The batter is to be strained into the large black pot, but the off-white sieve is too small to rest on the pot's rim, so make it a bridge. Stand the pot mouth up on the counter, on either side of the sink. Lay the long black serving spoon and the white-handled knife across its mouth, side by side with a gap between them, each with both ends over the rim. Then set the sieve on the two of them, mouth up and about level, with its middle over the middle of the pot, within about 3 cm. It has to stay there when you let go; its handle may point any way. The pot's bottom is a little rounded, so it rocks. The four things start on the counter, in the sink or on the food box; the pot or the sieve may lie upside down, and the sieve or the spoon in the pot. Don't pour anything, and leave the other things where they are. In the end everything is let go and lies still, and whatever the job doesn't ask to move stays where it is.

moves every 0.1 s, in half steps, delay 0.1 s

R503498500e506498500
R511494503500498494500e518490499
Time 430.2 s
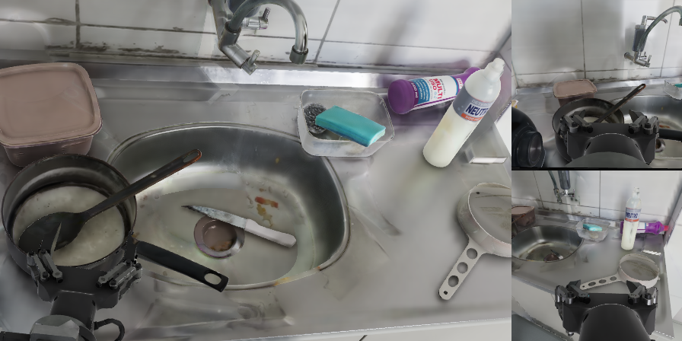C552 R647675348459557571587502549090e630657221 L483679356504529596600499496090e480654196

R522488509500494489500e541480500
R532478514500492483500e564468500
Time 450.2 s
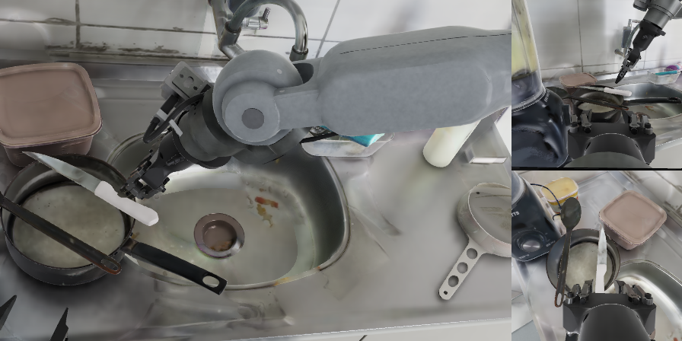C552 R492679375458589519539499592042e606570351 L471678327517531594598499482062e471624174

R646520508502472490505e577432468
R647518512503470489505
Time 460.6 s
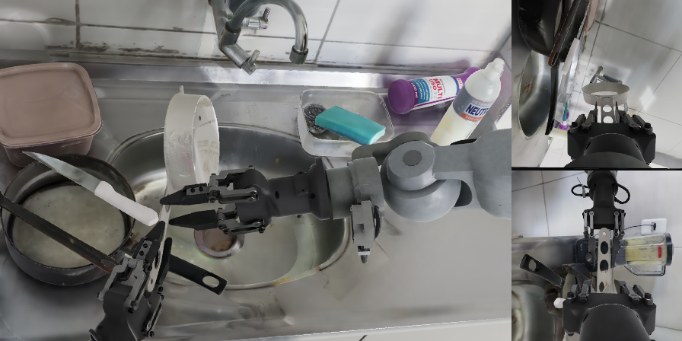C552 R503660352406533494467406504045e649582338 L505659346530494595466406504037e474645189

R501500501500500500516
R501500501500500500506
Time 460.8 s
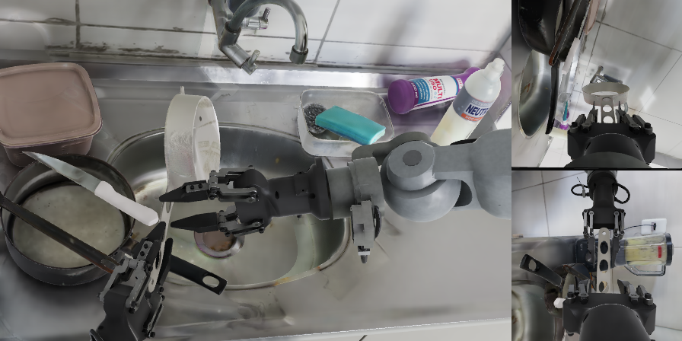C552 R503660352406533494467406504059e649582338 L505659346530494595466406505037e474645188

R520494501 L496500501501498510490
R538486502 L496502501502496520490
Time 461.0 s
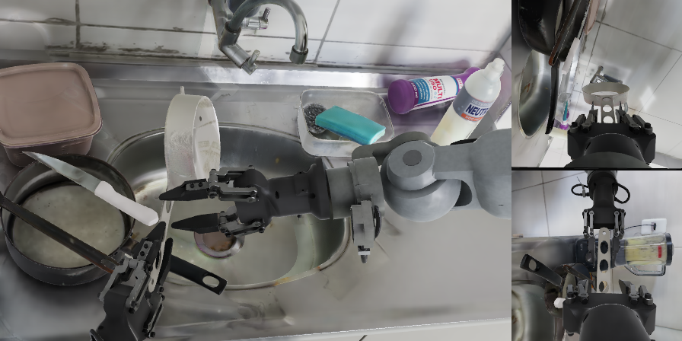C552 R504660352406533494467406504062e649582337 L506659346530494595467406505037e474645188

R569480517500504500500 L491502503502492537490
R588478529500508497500 L489500503502488548490
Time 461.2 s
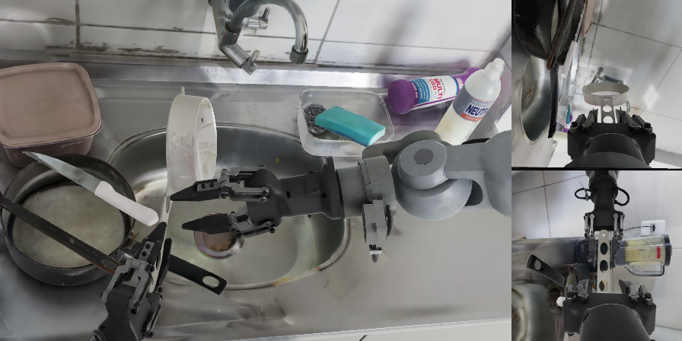C552 R508658352406533494466406504062e653581334 L505660346529497596476403504037e474645188

R588492557500520492500 L489496503504486557490
R576504577500530489500 L490498504504486562490
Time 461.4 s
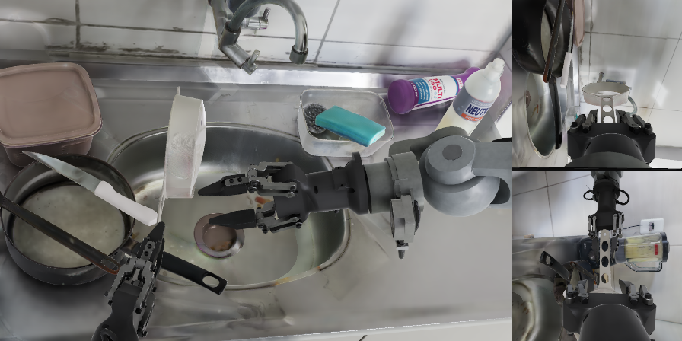C552 R517657356407535497464407506062e659579329 L504661346524501597496400502037e474644187

R555506566500526492500 L490498504503486564490
R541504546500518494500 L490496504504486562490
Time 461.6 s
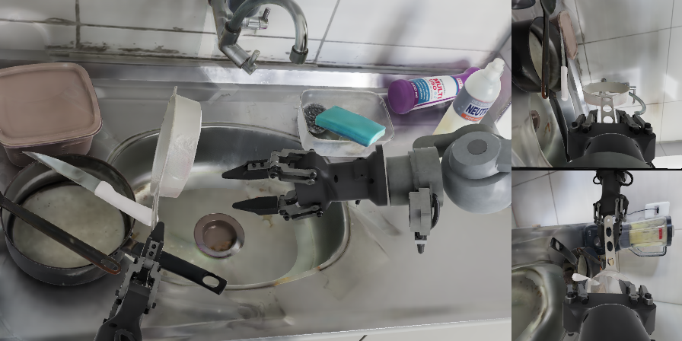C552 R524658363408539506461408509062e663578325 L502661347519506598520402502037e474643186

R519502523500508497500 L491496503504486562490
R507498507 L490498501501486562490
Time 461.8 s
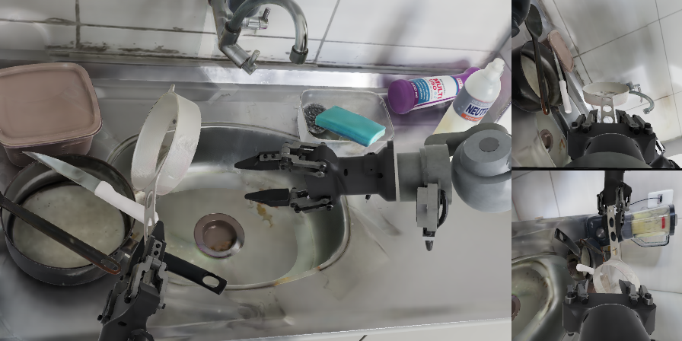C552 R527659367409541511460409511062e665578323 L501662347512508599542409502037e474643186

L487498498501486562490
L484498498501486562490
